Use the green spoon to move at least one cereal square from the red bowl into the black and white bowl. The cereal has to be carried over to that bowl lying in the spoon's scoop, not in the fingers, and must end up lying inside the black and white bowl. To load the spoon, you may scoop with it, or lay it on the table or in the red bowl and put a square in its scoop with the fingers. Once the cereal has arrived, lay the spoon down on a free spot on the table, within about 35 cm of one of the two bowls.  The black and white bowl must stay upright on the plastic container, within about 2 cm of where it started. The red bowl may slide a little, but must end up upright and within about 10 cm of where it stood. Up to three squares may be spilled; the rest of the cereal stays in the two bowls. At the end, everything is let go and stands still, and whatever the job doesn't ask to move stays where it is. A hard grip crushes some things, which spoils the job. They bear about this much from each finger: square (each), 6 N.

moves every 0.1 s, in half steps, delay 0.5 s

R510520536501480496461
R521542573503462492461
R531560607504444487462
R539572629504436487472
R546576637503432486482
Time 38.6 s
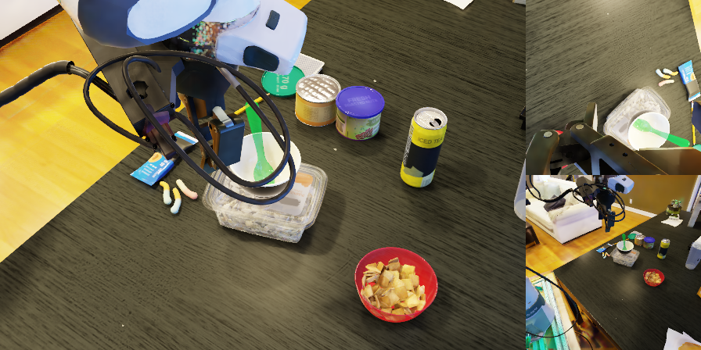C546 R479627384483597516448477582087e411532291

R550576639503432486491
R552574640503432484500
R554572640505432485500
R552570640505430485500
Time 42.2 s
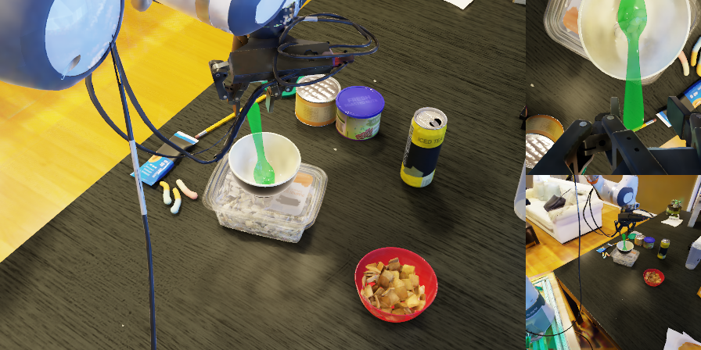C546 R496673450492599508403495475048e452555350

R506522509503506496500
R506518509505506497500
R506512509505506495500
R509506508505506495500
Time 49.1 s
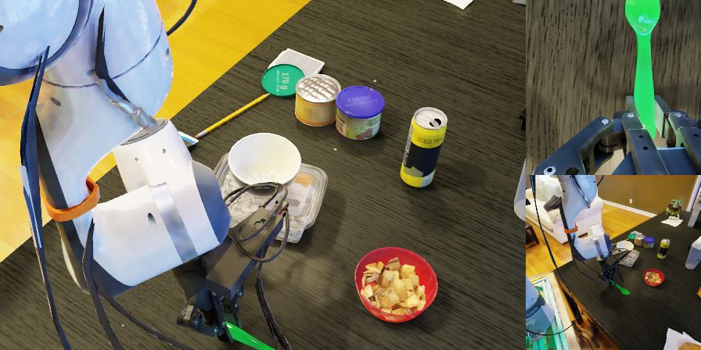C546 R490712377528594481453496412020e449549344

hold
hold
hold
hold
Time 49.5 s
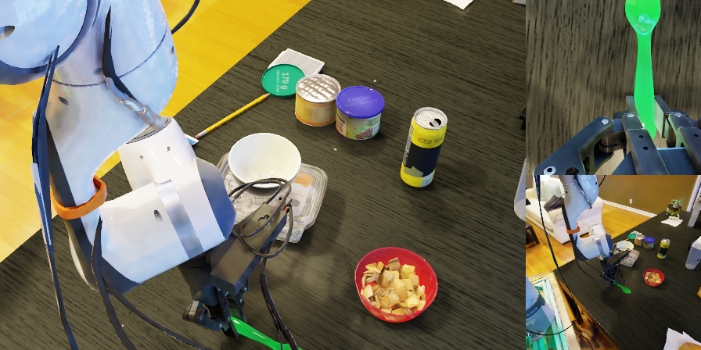C546 R491713378528594481453497412020e450550346

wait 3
R498498498500500500525
R498498498500500500525
R498496498500500500525
R498496498500500500516
R497470504502502500508
R494444511
R532424524509516508500
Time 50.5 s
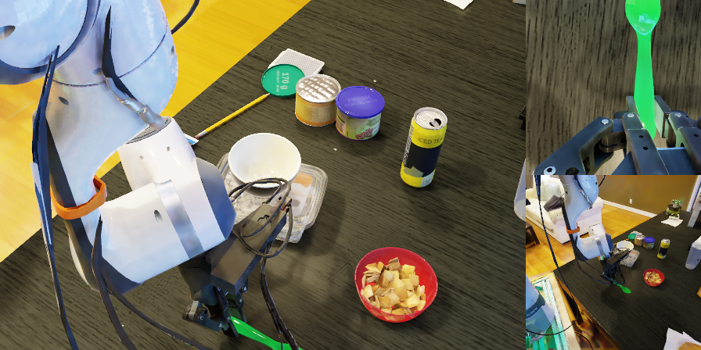C546 R491713378528594481453497412028e450550346

R572410531514526515500
R613410529515532519500
R637418527516534521500
R643434530516532521500
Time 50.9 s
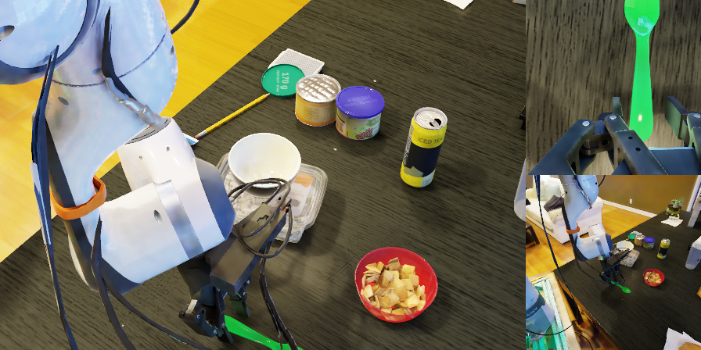C546 R490712379528594482452498412045e450549344

R639450538514530521500
R636468545512526523500
R634484555512524523500
R628498558512520523500
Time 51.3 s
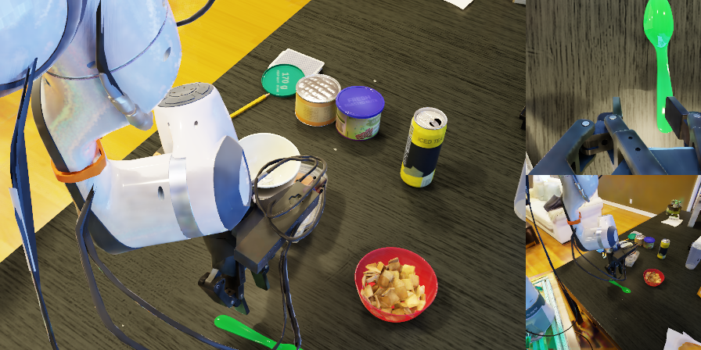C546 R503700385519597488439502421045e452546337

R621508559510518522500
R596514552509512520500
R573516546507508518500
R540516536505504515500
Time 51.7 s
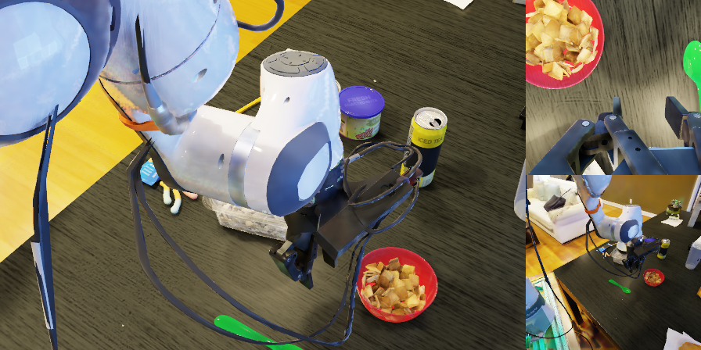C546 R525691389511599494426504433045e459547332

R515514527504500513500
R500510520502498513500
R493506517502498513500
R492504513502498511500
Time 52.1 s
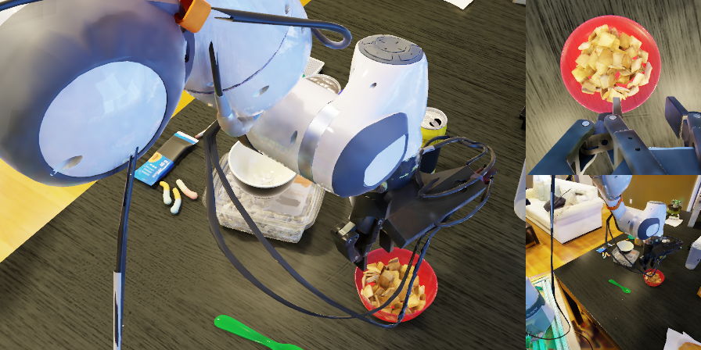C546 R542690394506600498420504440045e467553333

R492502511502498511500
R495502507501498508500
R497504504501498506500
R500504502
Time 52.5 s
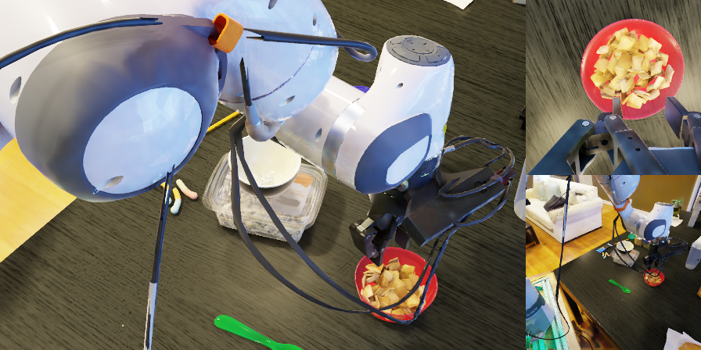C546 R545691396504600499419503441045e471556334

hold
hold
hold
hold
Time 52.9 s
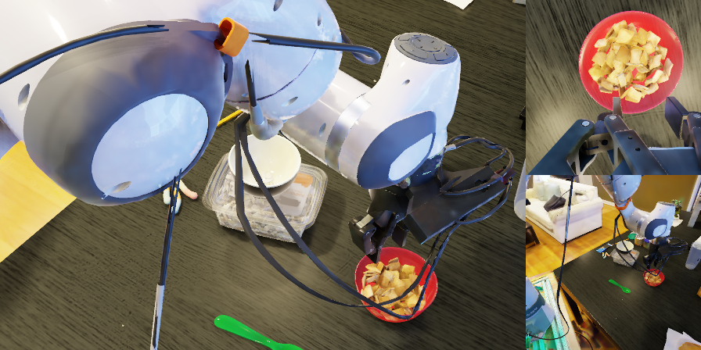C546 R544691397500600500419500441045e471557334

hold
hold
hold
hold
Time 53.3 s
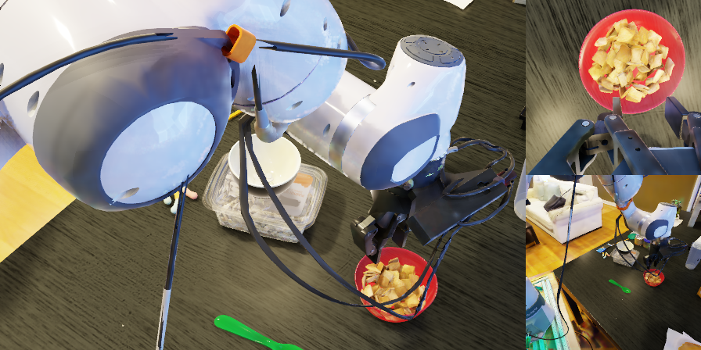C546 R544692397499600500420499440045e473558334

hold
R500520500
R500540500
R500542500
R502550500
R509550506
R513548506
R515544507501500494500
R515538507501500492500
R515532509501500492500
R515526509501500492500
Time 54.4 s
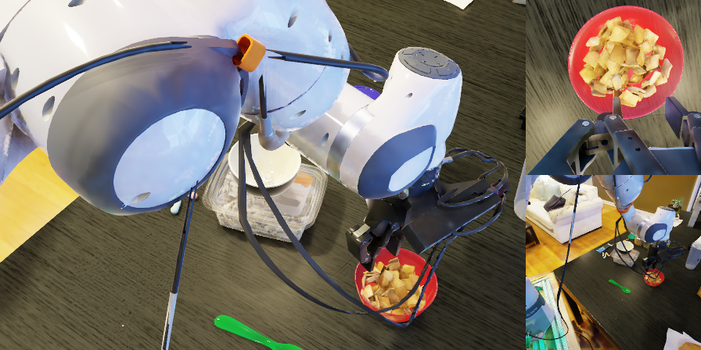C546 R542697396497600499420497440045e474560335

R512526510499500492500
R510526510499500492500
R510524512499500492500
R511520508499500492500
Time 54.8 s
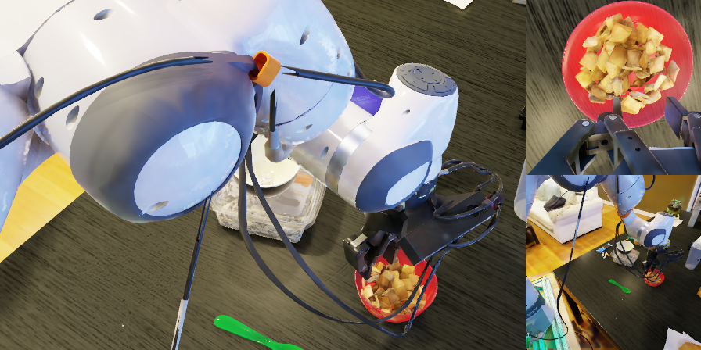C546 R542702397497600500420497441045e476563336

R513516506499500492500
R513512504499500492500
R513510504499500492500
R514510503499500492460
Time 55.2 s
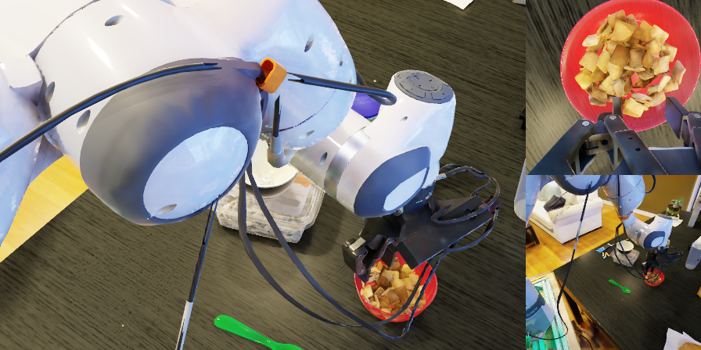C546 R542705398496600500420497440045e477564336

R514510503499500492460
R512510502499502494460
R506508503499502496467
R506506501500502498470
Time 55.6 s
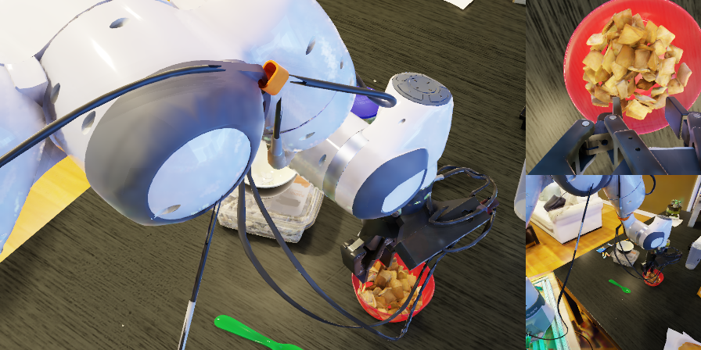C546 R542705398496600500420497440045e477565337

R504506501500502498470
R502506500500500500470
R502506500
R500506500
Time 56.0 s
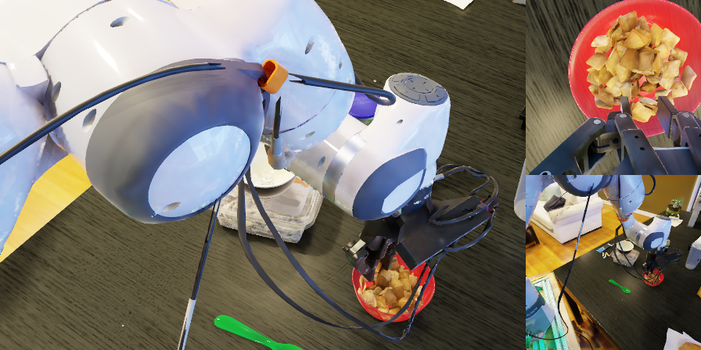C546 R543706398499600500420499440030e477565338

R500506498
R500506498
R500506498
R500506498
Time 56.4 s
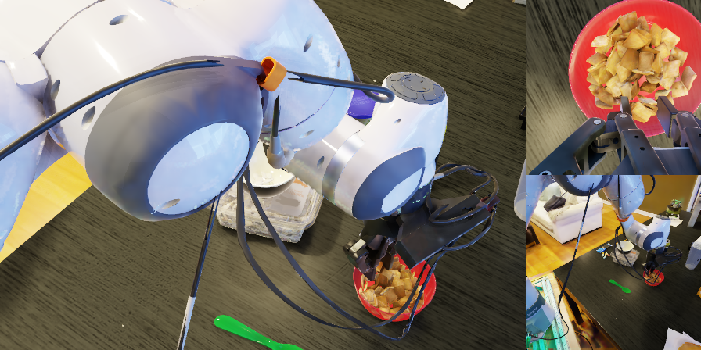C546 R543706399500600500420500440030e476565338

R500506498
R500506498
R500506498
R500506498
R500506498
R500506498
R500506498
R500506498
R500506498
R500506498
R500506498
R500490498
R500472498
R500448498
R498422498
R494400497
R487382492
R474376485499504506490
R462378483501510508490
R436404474508524514490
R415430466511536518490
R398452457514544521490
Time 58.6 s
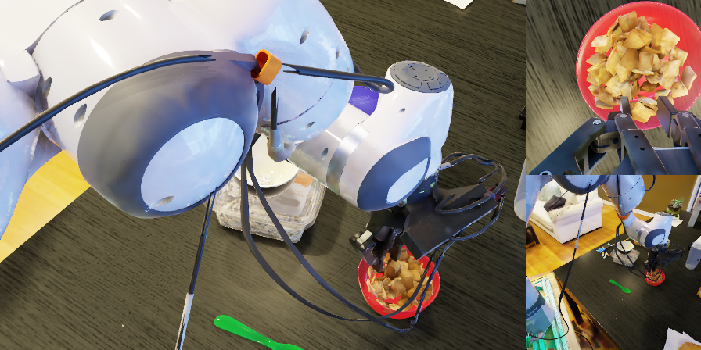C546 R546699400503600501420503441030e475562337

R395464454514546521490
R396466459517548517490
R399466461518550515490
R399464461518550513490
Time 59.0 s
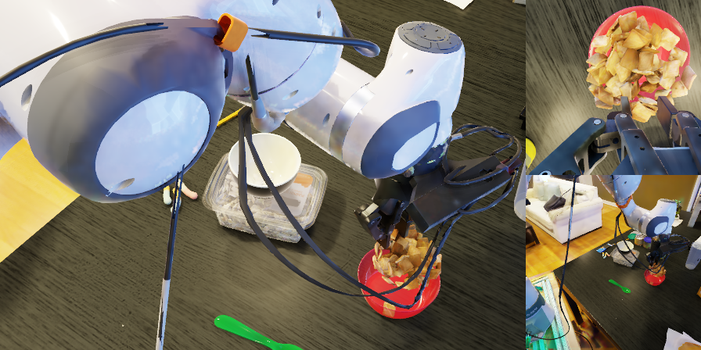C546 R543687400500600504413502451030e470555333

R400462459518550513490
R402466460518550513490
R402472458520548514490
R412486459520544514490
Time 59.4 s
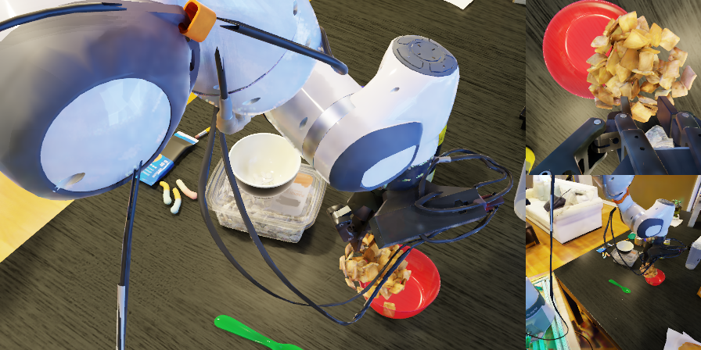C546 R534687396494599512405498470030e466550329

R420500459522538512490
R440516463521522510490
R457530468521510506490
R472538475520502504490
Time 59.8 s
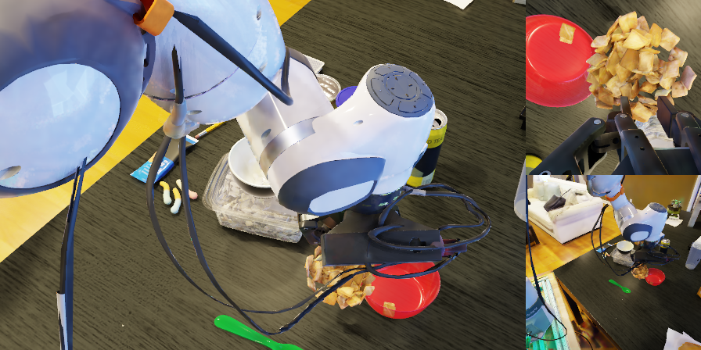C546 R524686393492597523400493496030e461546325

R481546484520498504490
R485534493516496503490
R488516500512496502490
R492496509508496499490
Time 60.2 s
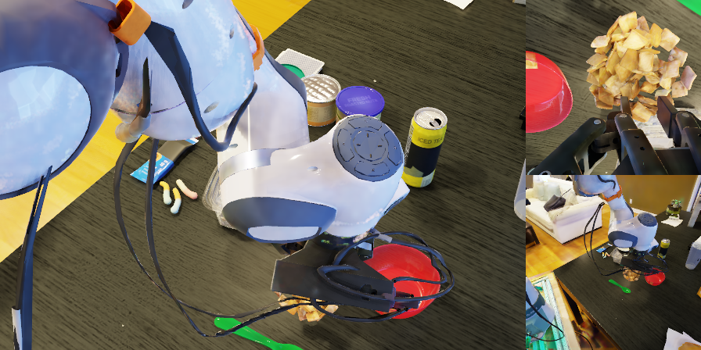C546 R516690389491593534402486512030e461544322

R494484513506496499490
R491480515507496497490
R492480513506496499490
R493482507504496499490
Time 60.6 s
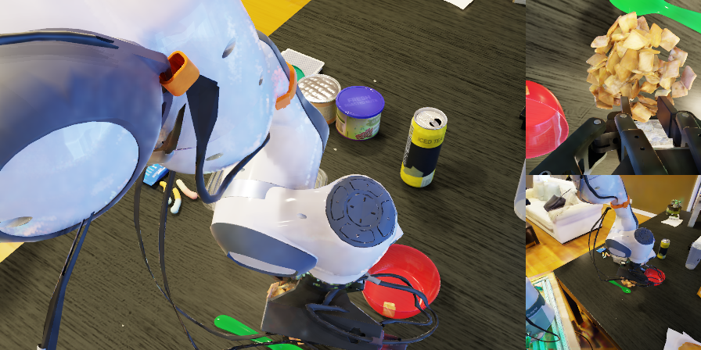C546 R514698385490591540402483513030e466547320

R496484499
R497488495
R495490495
R491494494
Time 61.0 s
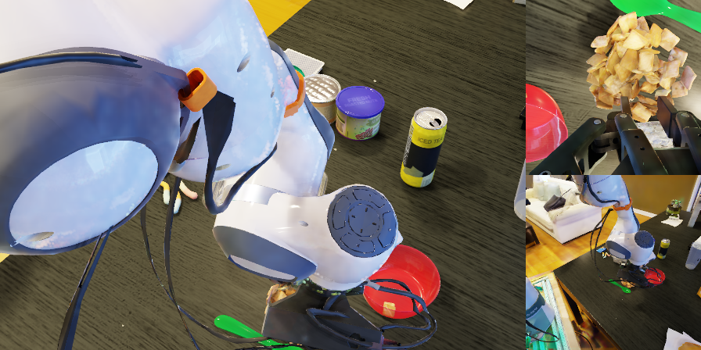C546 R514698387490590542402483512030e467548320

R489496494
R489498496
R492498499
hold
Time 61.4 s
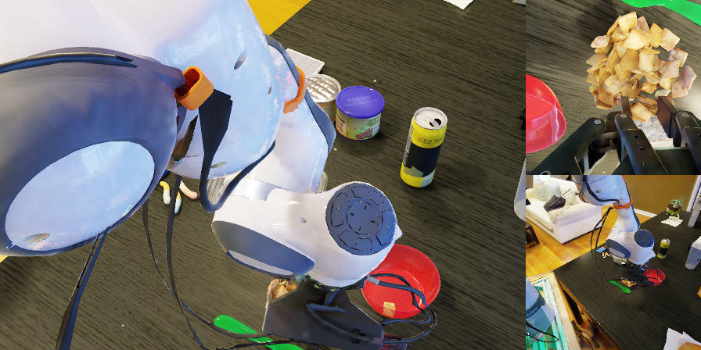C546 R515696387491590543402485511030e467547319

hold
hold
hold
R503500496508500501490
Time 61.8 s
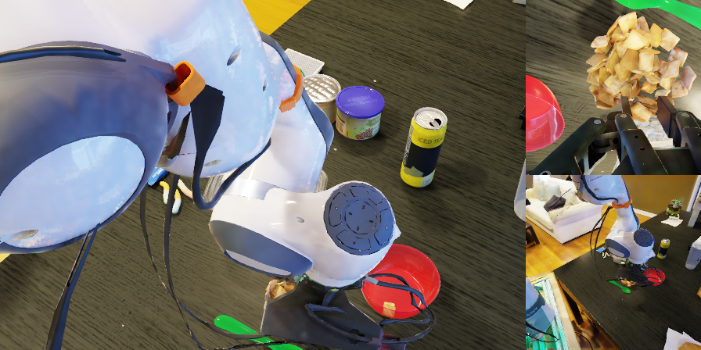C546 R513696387490590542402484510030e466547319

R503496492516500503490
R506494489522500504490
R509494485526500505490
R508496487526500505490
R506498489528500505490
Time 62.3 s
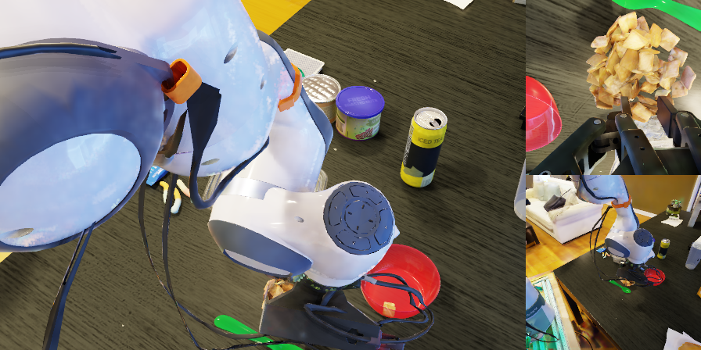C546 R513695387489590543402484510030e466546318

R503500492528498505490
R503502494528498505490
R503504494528498505490
R503506494528500505490
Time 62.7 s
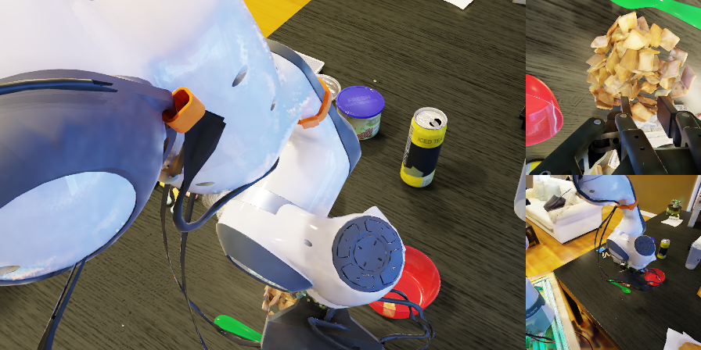C546 R514693385488584553402480509030e467546313

R503508494528500505490
R505508493528500505490
R505510493528500505490
R507510493528500505490
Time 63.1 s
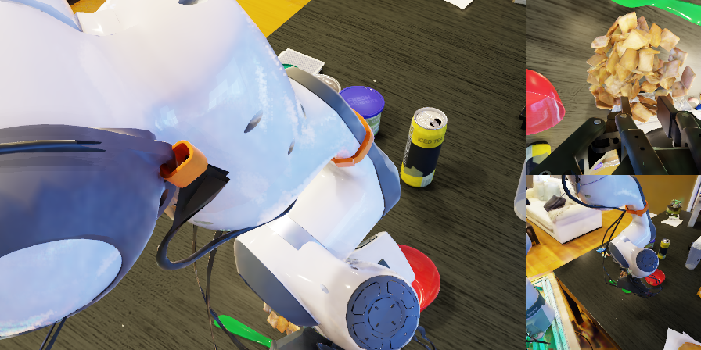C546 R514691382486575564403477506030e468546308

R509510494528500505490
R512510492528500505490
R513512496522500504490
R512516500514500503490
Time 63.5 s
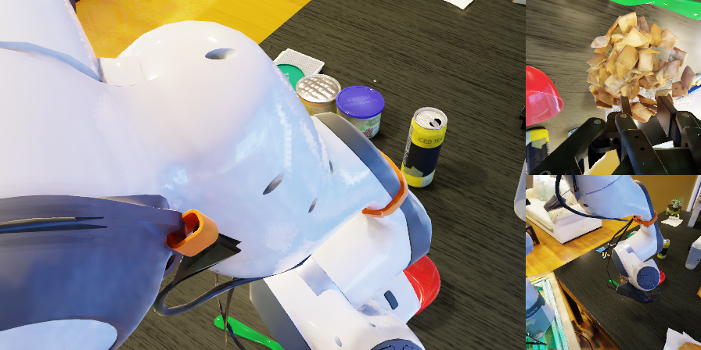C546 R514690380484566573404474502030e471548302

R511518506508500501490
R508516510
R506516509
R507514507
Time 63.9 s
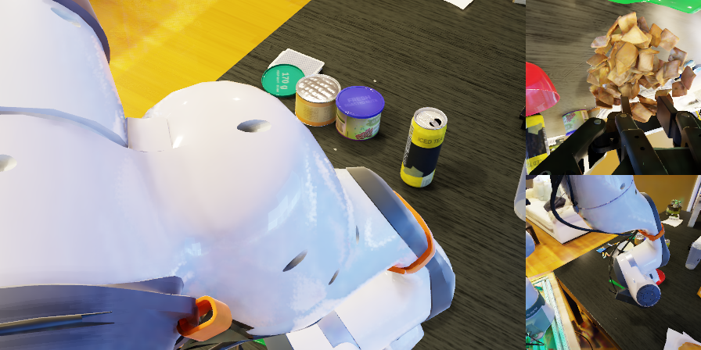C546 R514689378483556581404472499030e474550297

R505514505
R503512505
R502510500
R502506500
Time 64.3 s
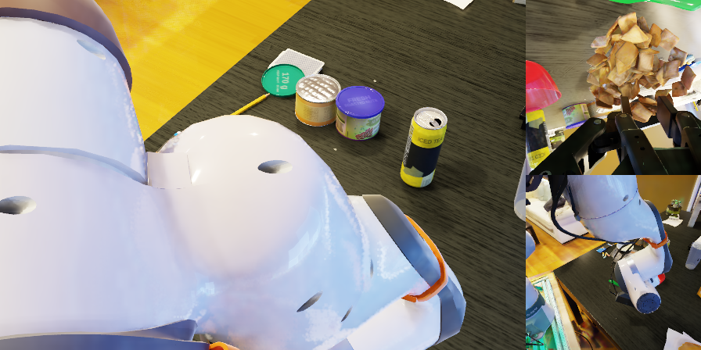C546 R514690378483553583404471498030e475552295

R500504498
hold
hold
hold
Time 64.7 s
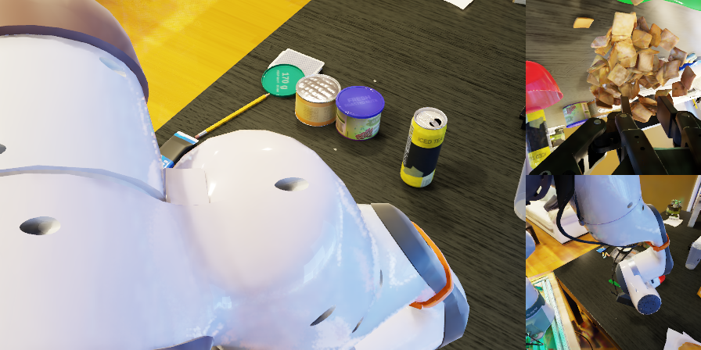C546 R515691379482552584404471498030e477553295

R499498496
R499498496
R499498496
hold
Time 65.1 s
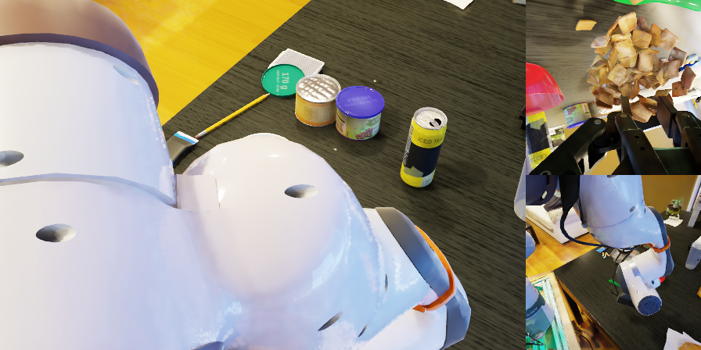C546 R515692379482552584404471498030e478554295

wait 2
R497476504488500498490
R496454511478500496490
R496436520467498494490
R495422526461496491490
R513428531460490483490
R533442532464484475490
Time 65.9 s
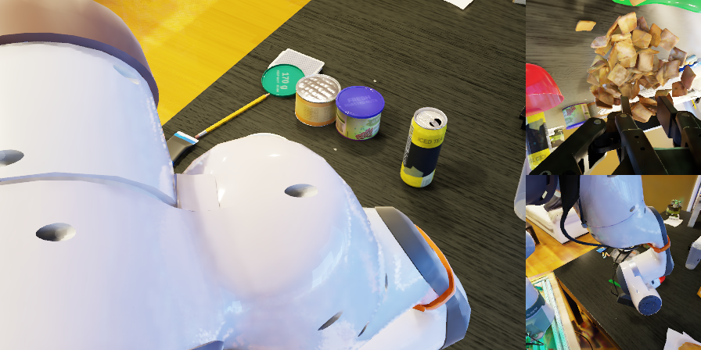C546 R516691379482553583404472498030e476553296

R557468533473478471490
R581490537481474468490
R596510540487470469490
R608522542491468470490
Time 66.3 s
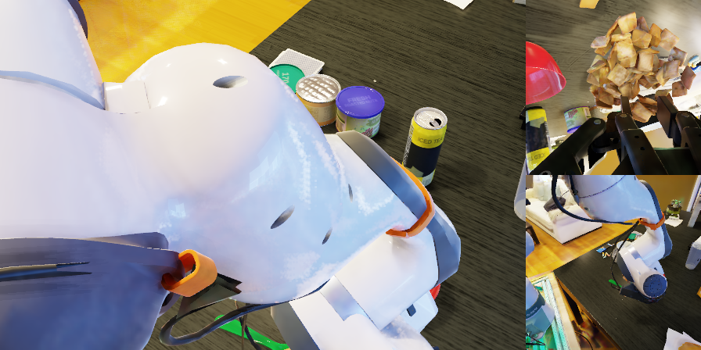C546 R518682383483565574403476498030e469547302

R611532547491468470490
R613538551491468470490
R587544548482470474490
R563548542473474479490
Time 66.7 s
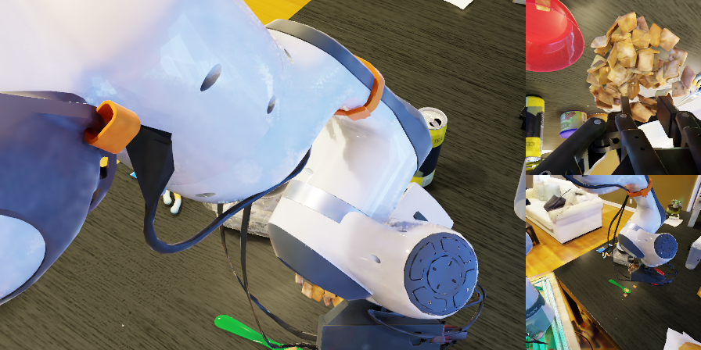C546 R526676388485577562401493485030e464543309

R536552535463478481490
R519552530457480482490
R509550526452482483490
R504550521450484483490
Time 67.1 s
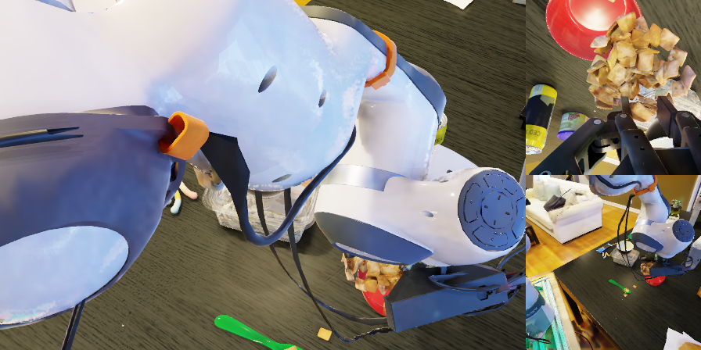C546 R540677392488584553406508466030e469548313

R503554517450484485490
R500560512448484486490
R503572507459490490490
R506584503470494495490
